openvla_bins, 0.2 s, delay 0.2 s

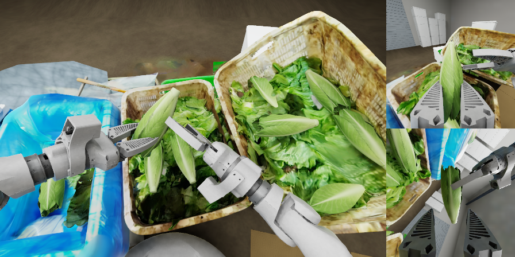R -35 -9 491, -71 -59 39, -38 -13 -91, 103. L -133 13 517, 63 -25 74, 71 58 -41, 57. Camera 1046, 1 -55 -84

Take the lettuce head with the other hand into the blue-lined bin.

142 111 130 111 131 132 208 105 132 129 125 121 122 113
